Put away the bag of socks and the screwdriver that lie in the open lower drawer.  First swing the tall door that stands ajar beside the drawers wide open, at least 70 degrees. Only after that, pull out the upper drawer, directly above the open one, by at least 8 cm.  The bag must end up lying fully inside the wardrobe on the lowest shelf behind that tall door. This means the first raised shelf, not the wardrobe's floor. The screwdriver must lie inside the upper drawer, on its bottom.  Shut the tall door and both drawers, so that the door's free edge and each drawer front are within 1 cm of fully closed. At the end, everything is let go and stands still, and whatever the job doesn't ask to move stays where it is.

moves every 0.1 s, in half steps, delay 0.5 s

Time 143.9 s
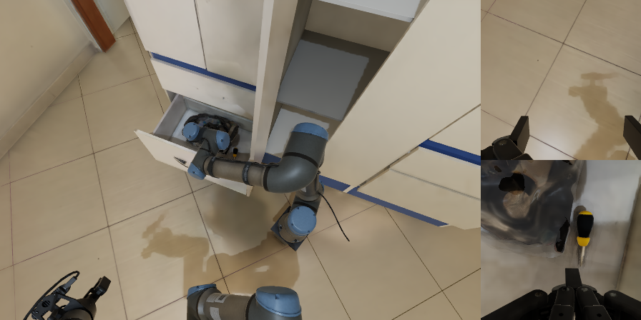C565 R478787392536592513593466485001 L385709235462587531566501576088

hold
hold
R502512501
R500524500
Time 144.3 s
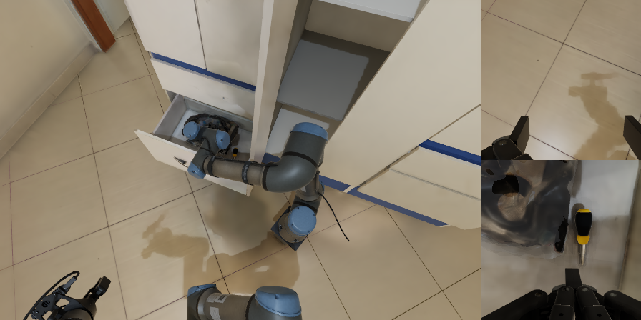C565 R478788392536593511592466480001 L385709235462587531566501576088

R501534498
R501530498503500499500
R501530498
R499532497
R499534497
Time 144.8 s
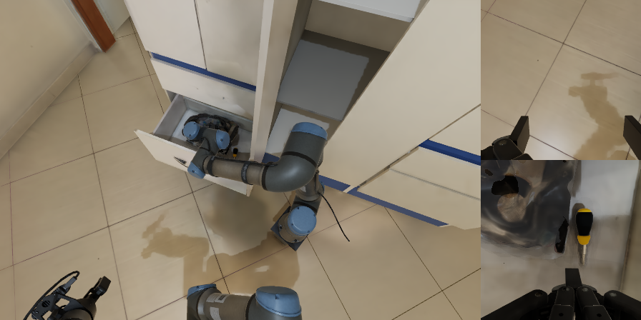C565 R478790392536593511592466480001 L385709235462587531566501576088

R499526497
R500526500
R502530501
R502532501
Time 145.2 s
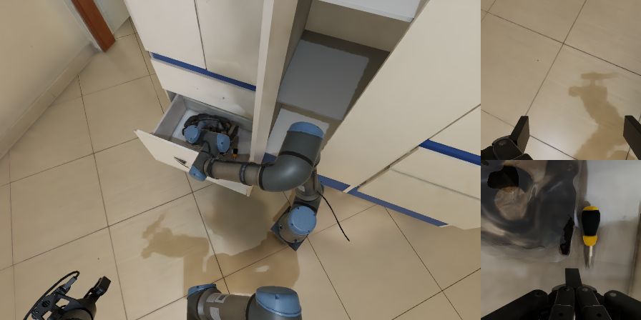C565 R478795392536592512592467479001 L385709235462587531566501576088

R502526504
R504522509
R506516513
R508510514
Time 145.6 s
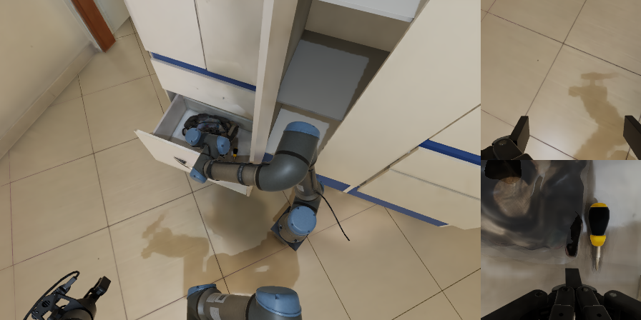C565 R478800391536592512592467479001 L385709235462587531566501576088

R506502513
R504500512
R504488509501500498500
R503478507500498496500
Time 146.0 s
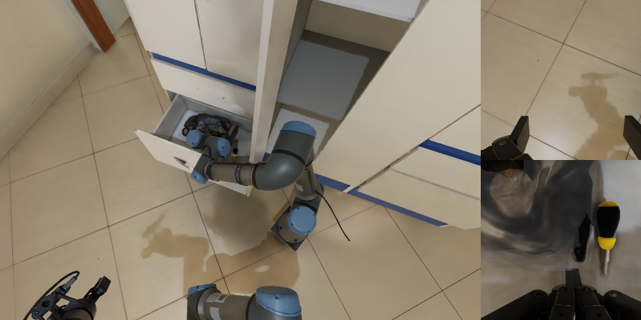C565 R479804393536592512592467479001 L385709235462587531566501576088

R503468507501498494500
R499466509503498495500
R502466508503498495500
R502466508503498495500
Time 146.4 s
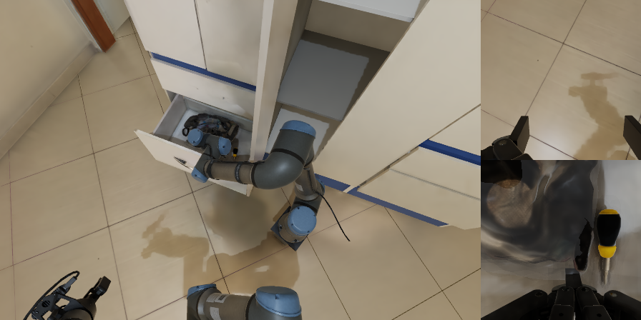C565 R480805395537592512592466479001 L385709235462587531566501576088

R504466509504492493500
R501466510504488493500
R500474507503488495500
R502474508501490494500
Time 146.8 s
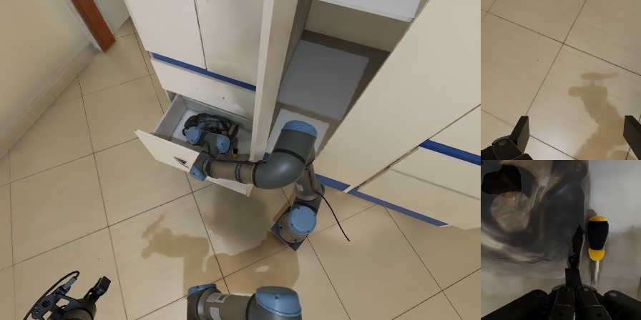C565 R480799396540591514591463480001 L385709235462587531566501576088

R504472509502488492500
R502474508501490494500
R501474510503490495500
R503474511501490494500
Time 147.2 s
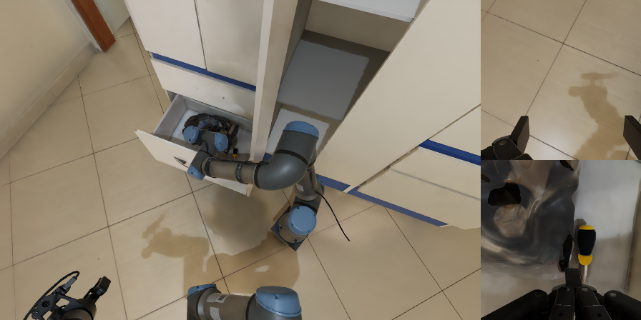C565 R481794397543589518590459484001 L385709235462587531566501576088

R503476511503490495500
R502478508501488494500
R504480509503486495500
R507476511501482491500
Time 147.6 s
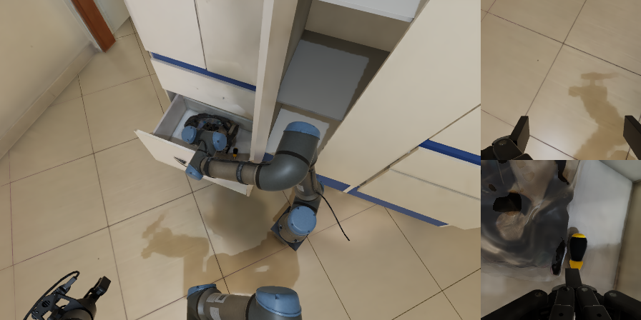C565 R482790399545587521589456489001 L385709235462587531566501576088

R506476513502484492500
R506476513501484491500
R503476514502484492500
R505476515501482491500
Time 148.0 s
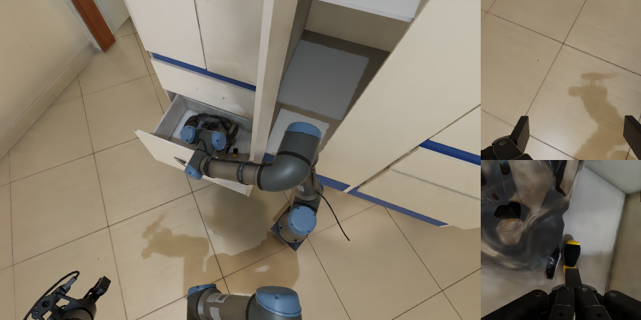C565 R482786400547584525588452495001 L385709235462587531566501576088

R507478516503482490500
R505486510501488494500
R502494504
hold
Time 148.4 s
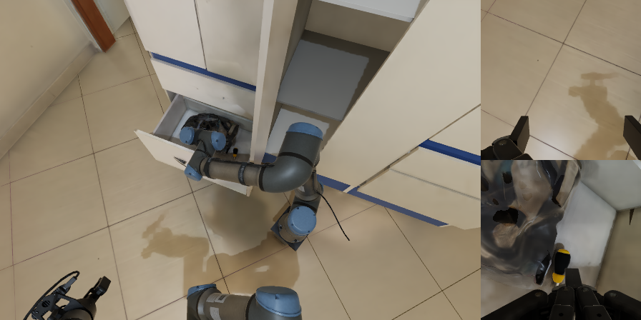C565 R484782403549582531585448503001 L385709235462587531566501576088

hold
hold
R495506492498506503500
R493514484498514508500
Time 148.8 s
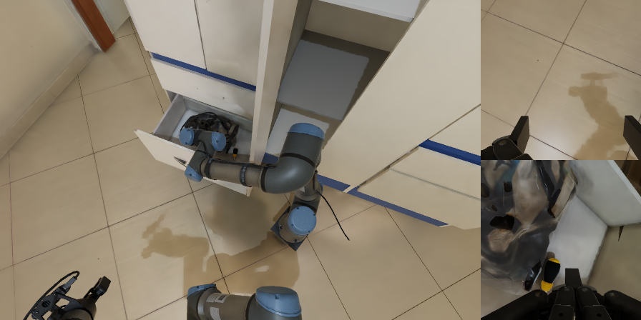C565 R484780405550579536582444509001 L385709235462587531566501576088

R491522476496518511500
R492522479496516511500
R493524477496514511500
R494524478497516510500
R494526475497518510500
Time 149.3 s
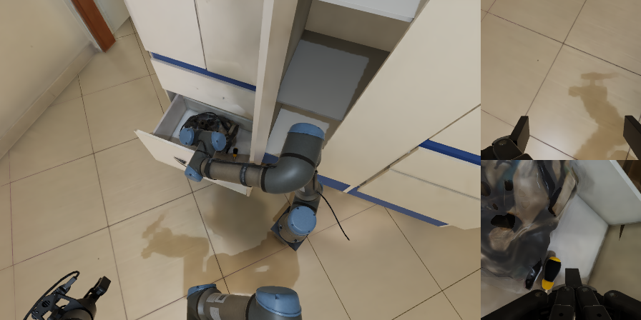C565 R484781403549581533584446507001 L385709235462587531566501576088

R492522479497516510500
R492524481497514510500
R494528483497514510500
R494530483497516510500
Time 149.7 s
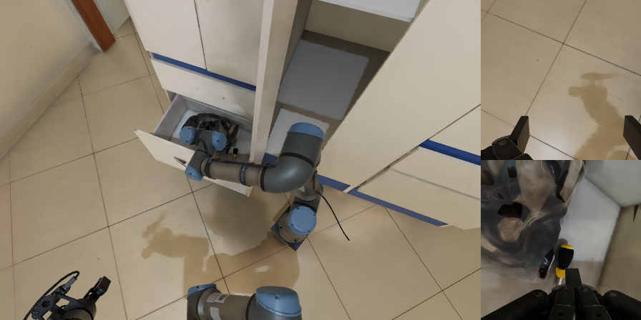C565 R482784399546585527588452500001 L385709235462587531566501576088

R495532481497516510500
R498522487496510507500
R498524492497508505500
R499526495497508505500
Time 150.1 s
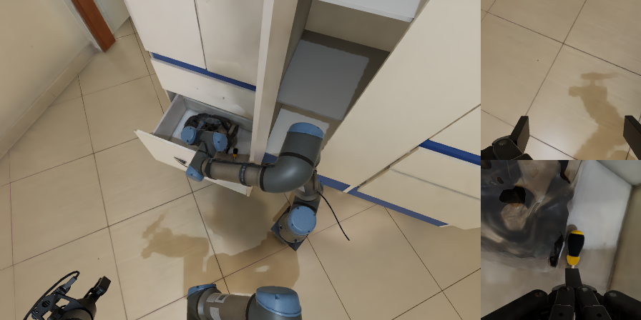C565 R481788396543588521590458492001 L385709235462587531566501576088

R500536493499510506500
R500536493498512508500
R500528496500508504500
R501526498
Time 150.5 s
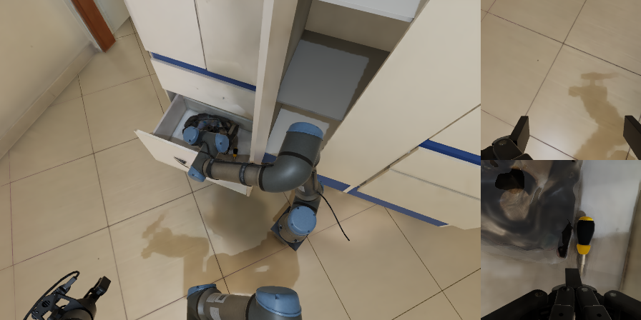C565 R480792393539591516592462487001 L385709235462587531566501576088

R502528501
R502532501
R502528504
R505524508
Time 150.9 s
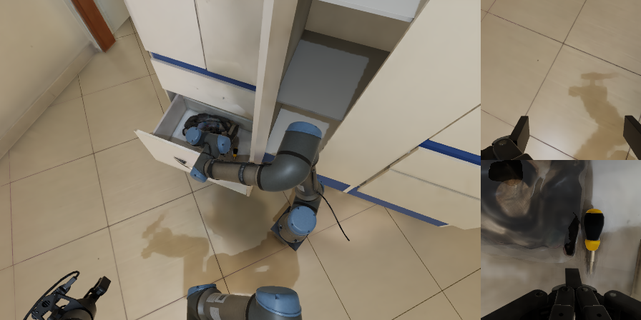C565 R479798392536592512592466481001 L385709235462587531566501576088

R506516513
R508510514
R508504514
R504502512
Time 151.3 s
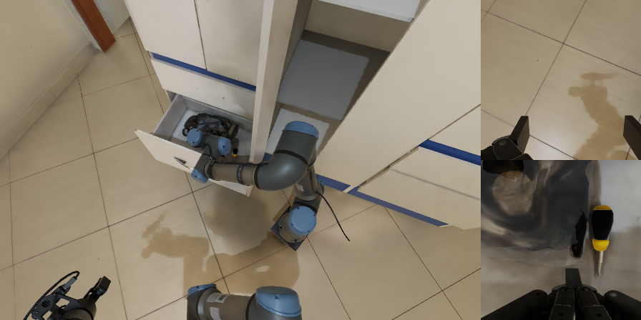C565 R479802392536592512592466481001 L385709235462587531566501576088

R504502509
R502502508
R504496509
R505490510
